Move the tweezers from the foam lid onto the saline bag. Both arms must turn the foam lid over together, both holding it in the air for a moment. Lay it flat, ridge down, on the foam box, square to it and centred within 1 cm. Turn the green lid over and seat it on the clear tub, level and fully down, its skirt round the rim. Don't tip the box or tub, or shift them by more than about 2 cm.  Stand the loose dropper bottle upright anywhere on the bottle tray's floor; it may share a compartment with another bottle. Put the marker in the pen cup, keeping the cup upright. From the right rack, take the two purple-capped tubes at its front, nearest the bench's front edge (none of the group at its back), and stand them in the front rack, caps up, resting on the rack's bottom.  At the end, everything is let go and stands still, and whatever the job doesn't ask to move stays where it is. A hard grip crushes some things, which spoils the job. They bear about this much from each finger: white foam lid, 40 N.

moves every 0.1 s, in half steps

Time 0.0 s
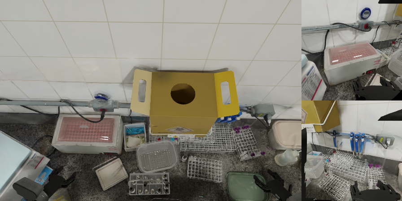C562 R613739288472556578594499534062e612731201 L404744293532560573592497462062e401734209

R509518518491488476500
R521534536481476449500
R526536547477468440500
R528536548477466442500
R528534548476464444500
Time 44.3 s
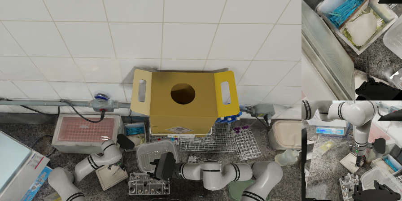C562 R494748296439577519530500595039e595701283 L454797307500600500579500438002e411720279

L502502501
L502504501
hold
hold
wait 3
L487466489
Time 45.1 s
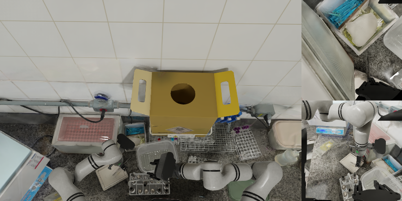C562 R494748296439577519530500595039e595701283 L454797307500600500578500438002e410720278

L471432479
L440428465502492501499
L419444448502486501499
L397464432501482504499
L387476426501478504499
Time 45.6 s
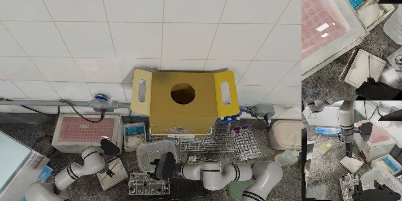C562 R494748296439577519530500595039e595701283 L438783295501600502584501445002e397711264

L381488419501470504499
L383492419503466503499
L384498414503460503499e466480337
L385502412502456501499e488488333
L387508410504450501499
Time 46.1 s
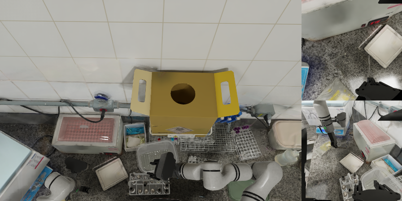C562 R494748296439577519530500595039e595701283 L410781277498600507597503475002e388707227

L389512409504444499499
L396522413505440496499
L402530418507436496499
L423538435507444496499
L442544450505454496499
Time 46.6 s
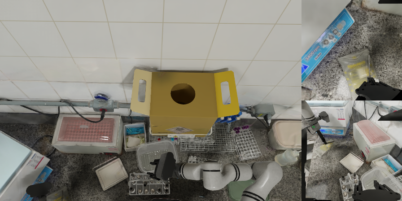C562 R494748296439577519530500595039e595701283 L385788258496599512597501524002e397710198

L468540476506474498499
L486536487504486499499
L498524499502494499499
L498516499
L499506502
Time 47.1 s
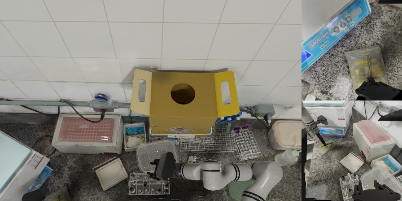C562 R494748296439577519530500595039e595701283 L382794256495599513594500534002e400714195

hold
hold
hold
L500498500500500500521
L500496500500500500521
L500496500500500500516
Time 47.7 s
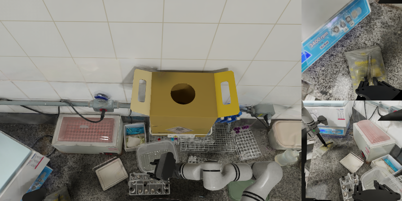C562 R494748296439577519530500595039e595701283 L382795256495599513594500534020e400714195

hold
hold
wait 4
L512464511
L521430521498498499500
L547436541493498498500
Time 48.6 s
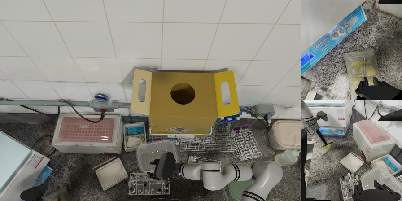C562 R494748296439577519530500595039e595701283 L386786259496599512593499537021e397710199

L570456555491498496500
L595480564490500494517
L608496565489496497517
L621506559491498496527
L622508555493500496518
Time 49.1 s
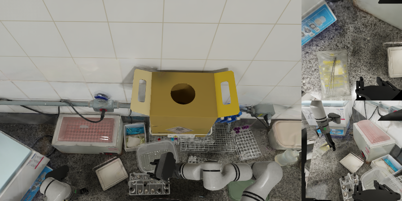C562 R494748296439577519530500595039e595701283 L412784272500600501590500544048e388708226

L627514539490498494510
L633516531490498494500
L627514516492500494500
L619512510495500495500e551552614
L586510503495502497500e545542579
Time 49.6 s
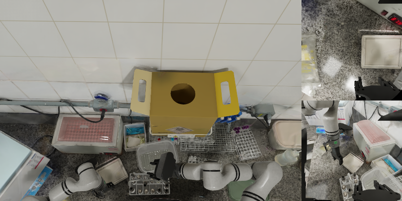C562 R494748296439577519530500595039e595701283 L442788275504600492587501549053e394716257

L563506501496504495500
L529504498
L510502499
hold
hold
R459530510523488500500 L494526510
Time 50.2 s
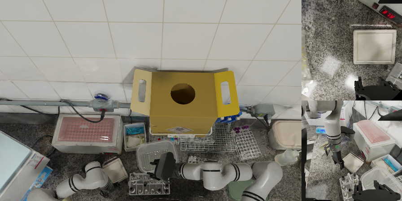C562 R493750297439576521529497596039e593702284 L447789276505599491588500548053e397720262

R419560521545478498500 L489550520
R394570514553472495500 L488548522500500500500
R390566517553472495500 L487538520502502499500
R401558511546476495500 L481522522504510501500
R413552510543480496500e417574494 L477512523502518501500
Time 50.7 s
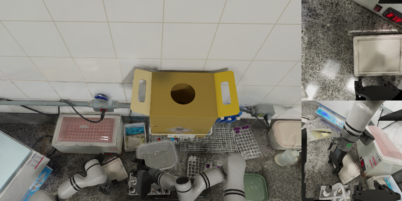C562 R470767303437566540509455589039e573715289 L443798281504600492591500542053e397723259

R437536504530486498500e441558490 L470504527505528503500
R458526499518492497500 L466502528507536502500
R480510502510496497500 L465500531509538502500
R491502498 L465502531509536502500
L471502529507532502500
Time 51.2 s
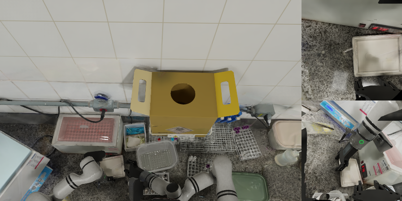C562 R463771304436563544503444583039e565722288 L435799288501600497600500510053e395720258

L474502526507528502500
L483500519504520501500
L487500514502512499500
L496500507e501506496
Le501508498
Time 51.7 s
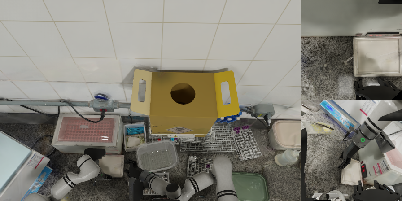C562 R463771304436562544503444583039e565722288 L432799292500600500600500496053e394719257

hold
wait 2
L501500502
L499500504
L500500506
L502500508
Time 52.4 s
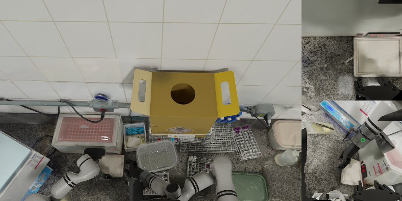C562 R463771304436562544503444583039e565722288 L432799292500600499600500496053e394719257

L502498508
L502498508
L502500508
L502500508
L502500508
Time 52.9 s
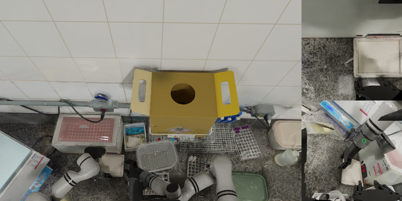C562 R463771304436562544503444583039e565722288 L432799293500600499600500496053e395719258

L501500510
L501500510
L500500500
L500500500500500500500
hold
